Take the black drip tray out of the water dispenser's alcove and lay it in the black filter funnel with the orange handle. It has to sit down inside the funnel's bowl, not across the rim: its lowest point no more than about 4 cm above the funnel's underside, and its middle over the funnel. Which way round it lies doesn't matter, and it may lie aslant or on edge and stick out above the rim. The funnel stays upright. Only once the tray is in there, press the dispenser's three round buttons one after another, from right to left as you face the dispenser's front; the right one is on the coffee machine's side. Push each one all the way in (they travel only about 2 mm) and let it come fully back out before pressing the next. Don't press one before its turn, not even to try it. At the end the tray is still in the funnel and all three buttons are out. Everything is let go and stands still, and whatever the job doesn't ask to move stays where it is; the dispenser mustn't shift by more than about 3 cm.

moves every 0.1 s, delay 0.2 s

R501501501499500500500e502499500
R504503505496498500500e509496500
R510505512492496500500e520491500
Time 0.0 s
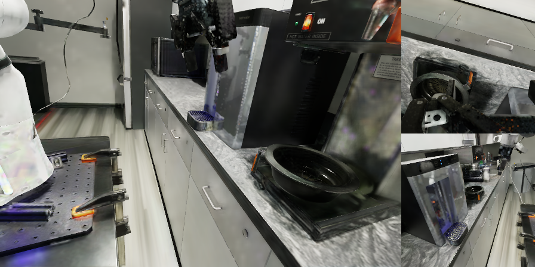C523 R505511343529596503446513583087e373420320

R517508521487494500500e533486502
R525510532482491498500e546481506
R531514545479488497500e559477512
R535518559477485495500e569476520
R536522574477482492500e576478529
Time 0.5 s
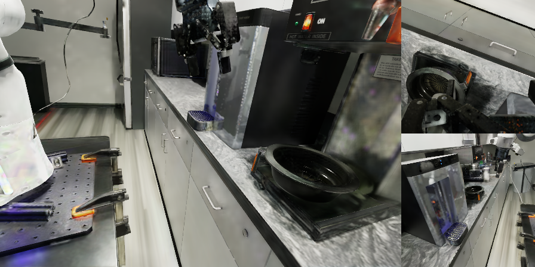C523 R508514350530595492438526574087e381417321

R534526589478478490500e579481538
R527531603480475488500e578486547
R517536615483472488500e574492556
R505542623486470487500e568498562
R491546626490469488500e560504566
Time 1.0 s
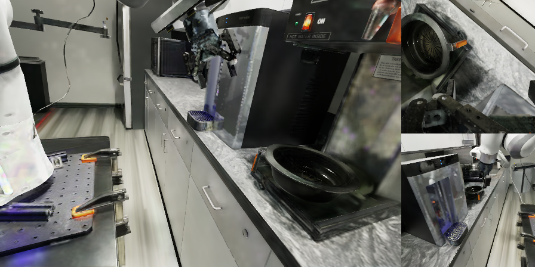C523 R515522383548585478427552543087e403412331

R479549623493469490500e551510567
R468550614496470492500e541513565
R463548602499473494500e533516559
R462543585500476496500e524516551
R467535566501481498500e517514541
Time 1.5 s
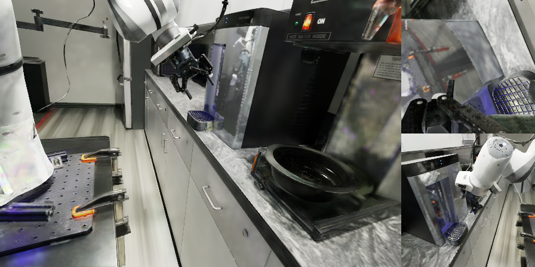C523 R504539426565576493425565507087e420413352

R478524545501487499500e511511529
R491513525501493500500e507507516
R501505511501497500500
R504501505
R503499503
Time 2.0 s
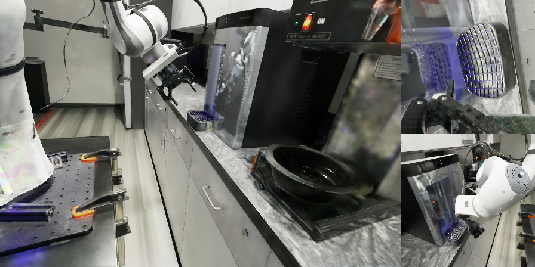C523 R494549443567575503426567494087e424417364

R503500502
R503500502
R502500501
R502501501
hold
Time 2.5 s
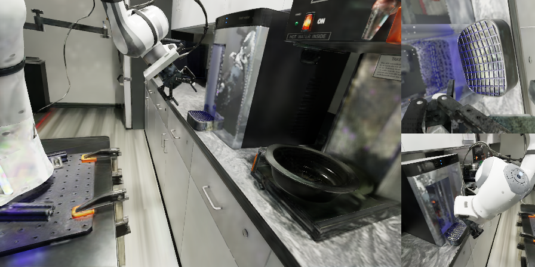C523 R494548443567574504426567494087e425417364

hold
hold
hold
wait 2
R513500503500498499460
R526500507500496498460
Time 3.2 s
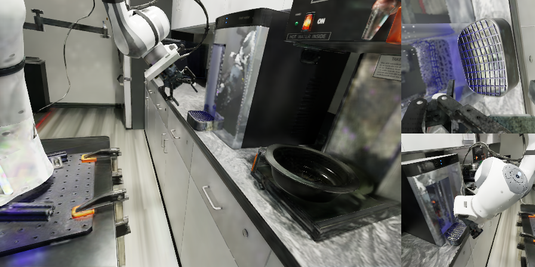C523 R495549443566575505426567494087e426417364

R538501510501494498460
R545503511500494498460
R546506513500494498460
R546507514500494498460
R544511516500494498460
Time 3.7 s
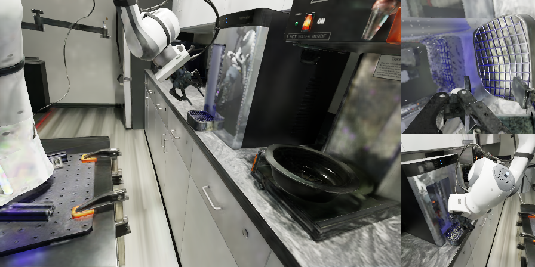C523 R507548446568572510428569491045e430420367

R543514516500495498465
R536524514500496499475
R529532513500497499485
R518535511500498500494
R509534509
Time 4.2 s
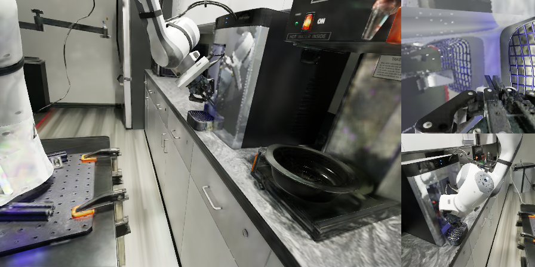C523 R522553449569571514431571486000e438425373

R504527508
R502519507
R501510506
R500504506
R498500504
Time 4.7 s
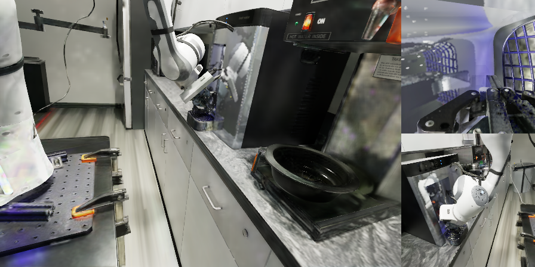C523 R524564450569571514430570485000e443431378

R496498503
R491498501
R488498500
R485498499
R485498498
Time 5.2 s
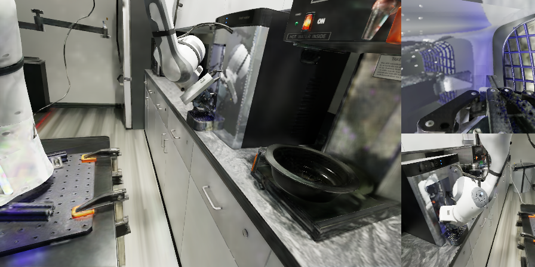C523 R524565451569571514430570486000e444432379

R483497497
R481497495
R479497494
R478497492
R480497492
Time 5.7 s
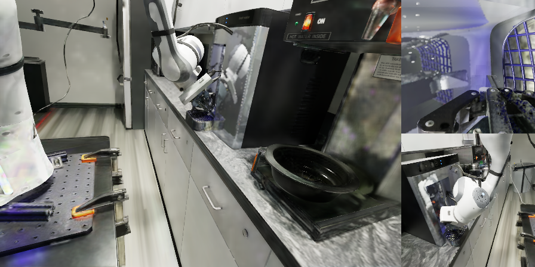C523 R522565451569571515430570486000e443432379

R484497492
R487497493
R489497494
R489497494
R489497494
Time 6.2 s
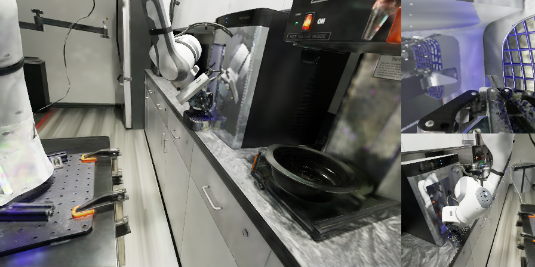C523 R520565450568572516430570486000e442431378

R491497495
R494497496
R498497498
R501497499
R503497501
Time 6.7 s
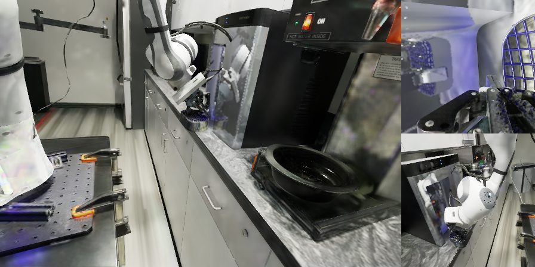C523 R517565449569571515430570485000e441430378

R503497502
R503498502
R503498502
R502499502
R502500501
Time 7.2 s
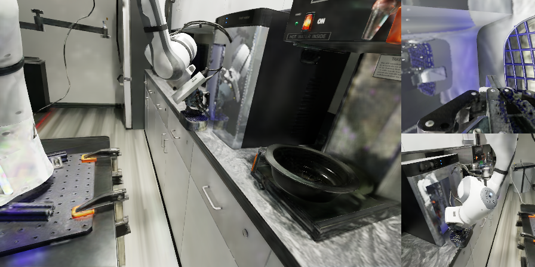C523 R517564449569571514431571485000e440429377

R502500501
R502501501
R502501501
R492484499500503497500
R481468497500505493500
R467464494500508489500
R453465490499509486500
R459476488499507489500
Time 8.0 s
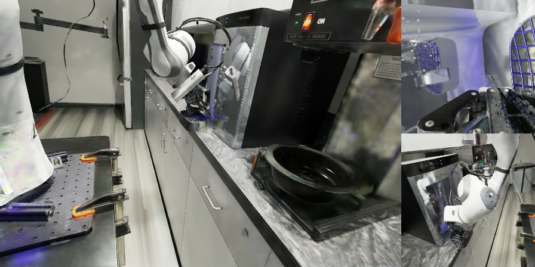C523 R516559449573567512434574489000e437427377

R458485485500508488500
R459491482500509487500
R456498481500511484514
R451502483500511481513
R451510485500511479532
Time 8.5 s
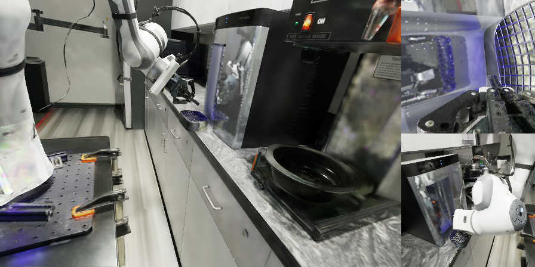C523 R501552446585552503448585495003e427424377

R454519487500511478523
R464532488500510478540
R472542491500509478540
R488550495499507480540
R501555499499506482540
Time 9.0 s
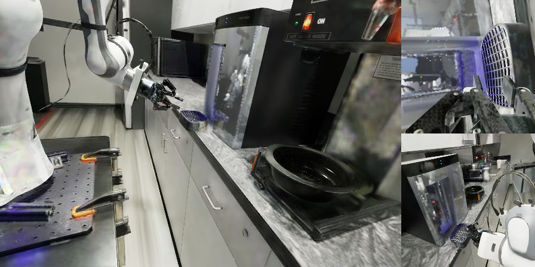C523 R485554440596526492474597501040e421431389

R515543500499504488537
R526529500500503493528
R531514500500502497519
R531504502501501499510
R529501501
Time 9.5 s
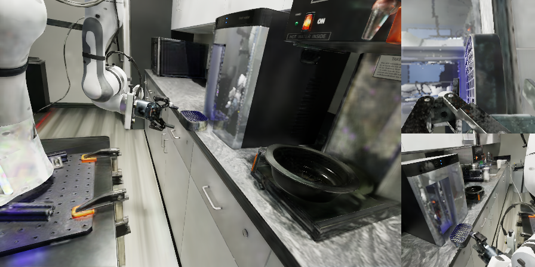C523 R488567437599510487490599501086e421446404

R528503501
R520506501500499502460
R513507502500498503460
R505508503500498503460
R501508504500498503460
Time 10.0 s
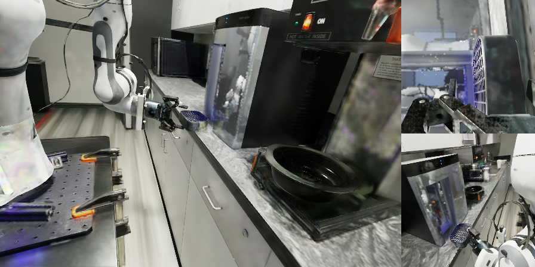C523 R497565437599508486492600502074e423447404

R500507504500498503460
R499507504500498503460
R499504503499499502460
R499503503499499502460
R498496503499499502460
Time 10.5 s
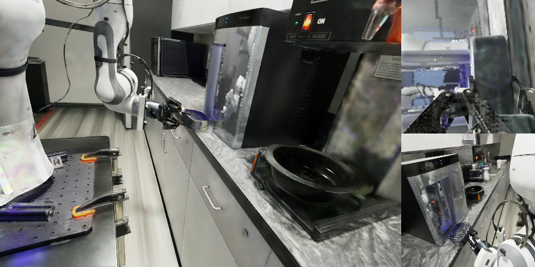C523 R497566437599509486491600502045e424447404

R497489503
R486469499
R476451494
R476456492
R480466491
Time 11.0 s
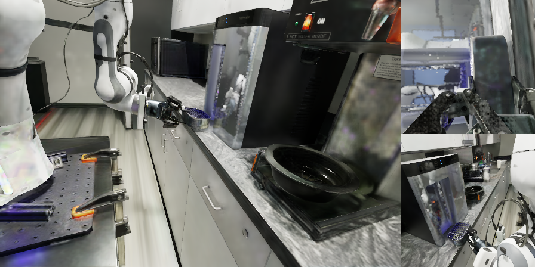C523 R496562438599509487491600502045e423444402

R488480490
R494491490
R497497493
R499500498
hold
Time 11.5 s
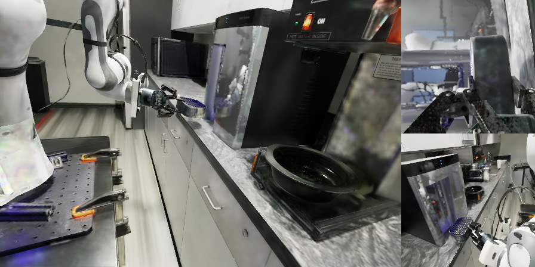C523 R491553435599510487490599501045e420436396

R500501503
R500501503
R500501503
R500500503
R500500503
R501500503
R501501502
hold
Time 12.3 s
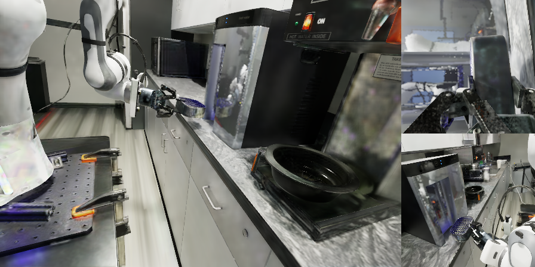C523 R490553436599510487490599501045e420436395

hold
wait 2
R500501486505501502490
R500499471509503503490
R502497458514505504490
R505494449517506505490
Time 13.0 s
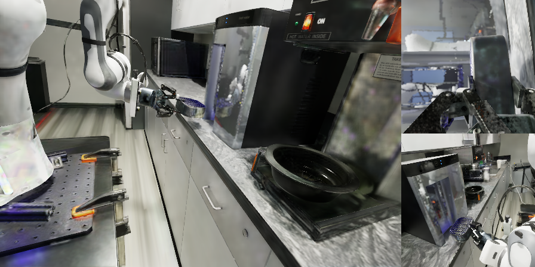C523 R490553435598512486489599503045e420434394

R509491445519508506490
R511489444520509506490
R513489444520510505490
R513489445521510505490
R514490447521510505490
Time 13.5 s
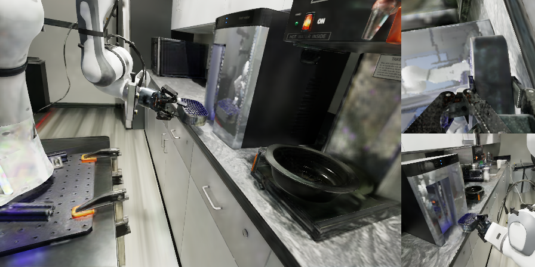C523 R494553418595521479484596524045e422428385

R515490448521510504490
R518490450521510504490
R519490452521510503490
R521488453521510503490
R521486454520510503490
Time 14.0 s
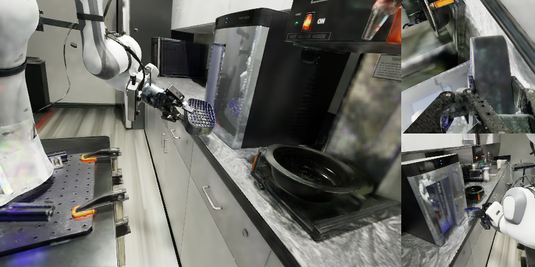C523 R501551401590533471483586548045e424420372

R521482456519510502490
R521478457519509502490
R525470455520510501490
R529464451522511502490
R534458447522512501490
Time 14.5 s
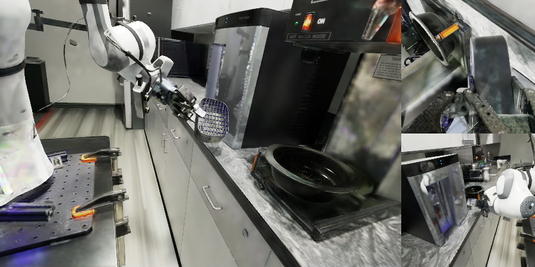C523 R510547387583544467488573567045e423415356

R536455446522512501490
R538454447521511500490
R539454450519510500490
R544454455517509499490
R548455458514508498490
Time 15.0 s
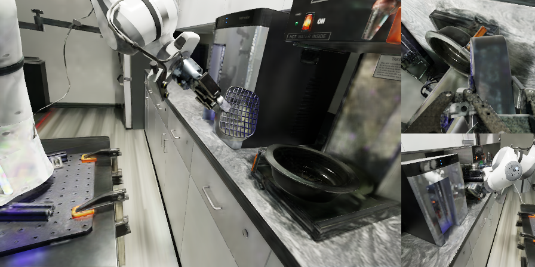C523 R525532369576556466500552586045e417411337

R536468471509505498490
R522483483504503499490
R509495493
R503501498
R502502498
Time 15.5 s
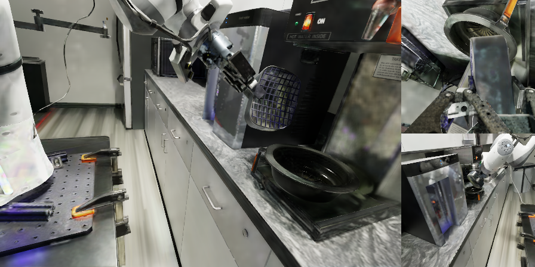C523 R537521359575559468507540591045e413411329

R502502497
R502502497
R502501497
R502501498
R502500498
R501500498
R501500498
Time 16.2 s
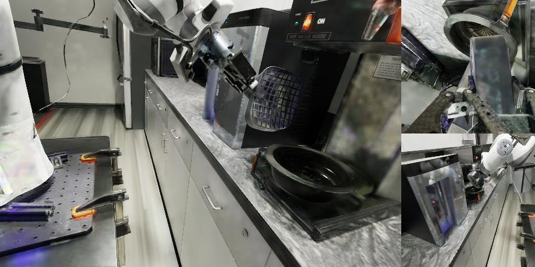C523 R537521359574559468507541591045e413411329

hold
hold
hold
hold
hold
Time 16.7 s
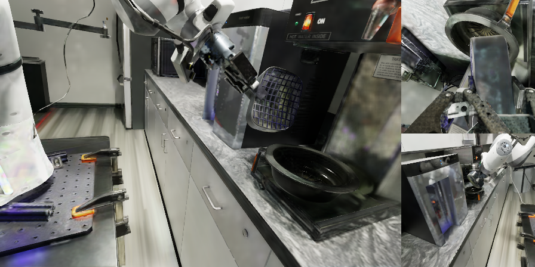C523 R538521359574559468508541591045e414411330

R511499494506504498490
R522498488511508496490
R533498482515511495490
R539500480517513494490
R541506481517513493490
R542511483517513493490
R539520486514512494490
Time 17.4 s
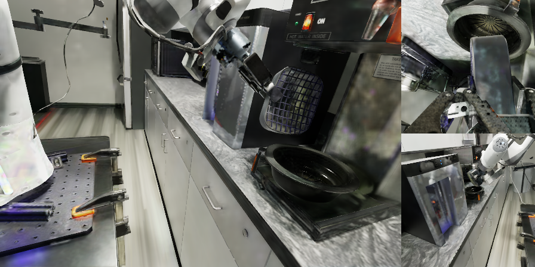C523 R547520352573561468520525595045e418412332

R536528488513510494490
R529537493509507495490
R522543496507505496490
R515547500504503498490
R511548502503502499490
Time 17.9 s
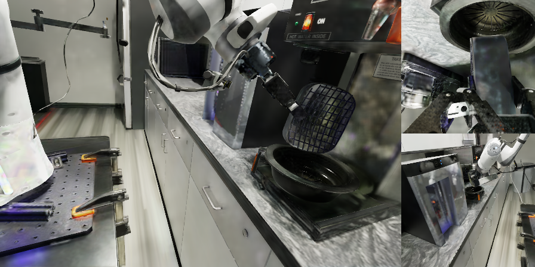C523 R558528346572562469533509594045e430414341

R508541504
R507534504
R506523505
R505516506
R504508506502499498524
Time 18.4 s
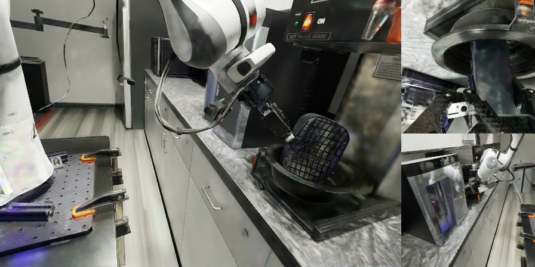C523 R560542345571563467535509593045e441419349

R503504506502499498524
R502501505502499498524
R501501505502499498516
R500502505502499499507
R499502506
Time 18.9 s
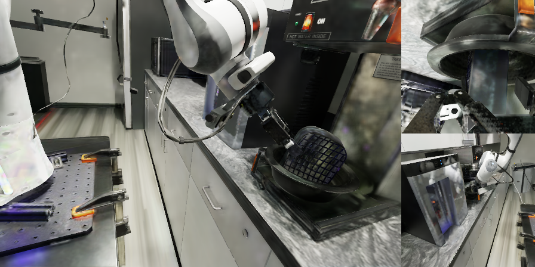C523 R561544345572562468535508593069e443420351

R499502505
R499501503
hold
hold
hold
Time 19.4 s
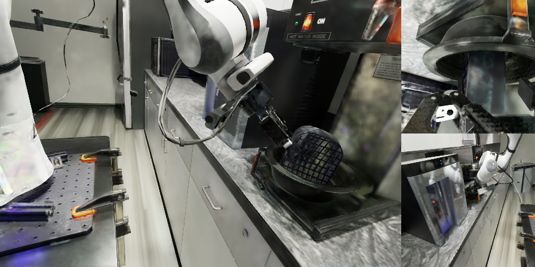C523 R561544347572562469534506594068e443420351

hold
R493493504
R485486507
R474474512
R463463515
R451449517
R443441517
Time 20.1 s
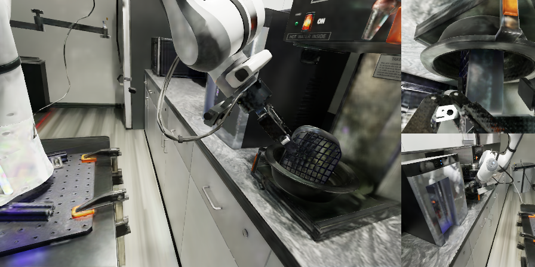C523 R558541350572563471534505594068e438418348

R450454510
R460471503
R472488496
R481498493497502502500
R486502494497502502500
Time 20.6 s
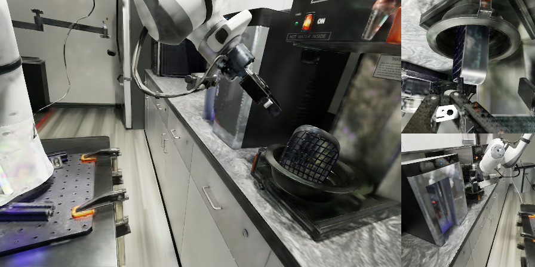C523 R547526355574561472533503594068e423412337

R489502495497502502500
R491501497
R494499499
R497498499
R499498499
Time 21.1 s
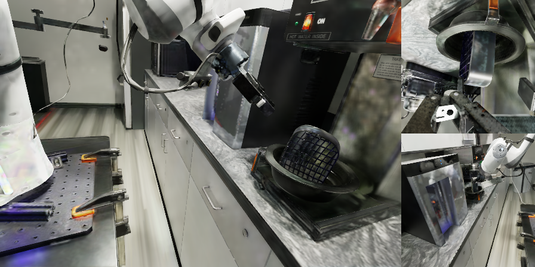C523 R544527354572562469534507594068e420412334

hold
hold
hold
hold
hold
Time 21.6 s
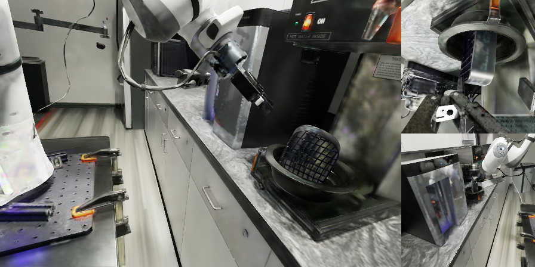C523 R544526354572562469535507594068e419412334

hold
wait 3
R494495510495494501460
R487490520490489502460
R478479533487485502460
R470469542487484501460
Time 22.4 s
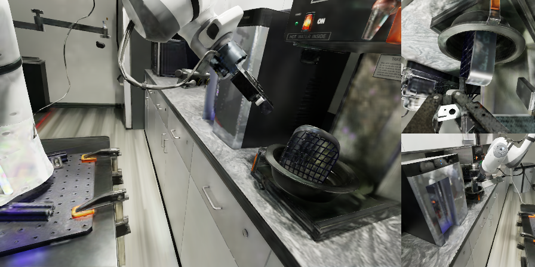C523 R543526356573562470530511595054e418411332

R465460548489485499460
R462455550491486497465
R461454550495489495475
R462454550498492494484
R464455551501495493494
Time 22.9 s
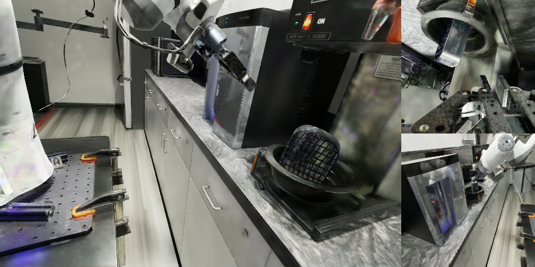C523 R533514375578558476512523597005e410411327

R466455552502496492500
R469456553504498491500
R471457554505499491500
R475456555507500491500
R478455558509501491500
